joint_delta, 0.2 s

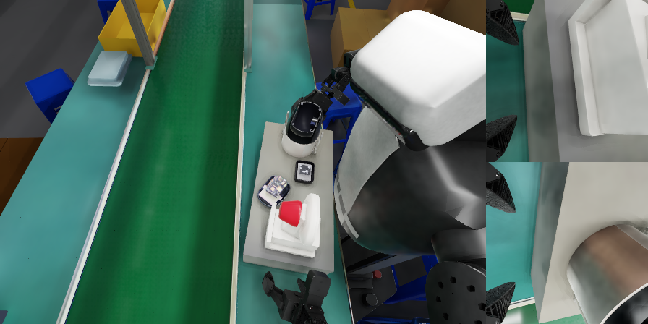R joints 48 -23 -52 -76 33 -74 43, 98 -459 78, 56 41 -72, 82 -12 56, 92. L joints -23 81 -81 -128 1 8 -14, 190 136 67, 11 -64 -76, -95 14 -26, 92. Camera 311 245 922, 2 -52 -85, -100 -3 0

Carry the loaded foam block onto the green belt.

R488506504506516492491500 L500500500500500500500499
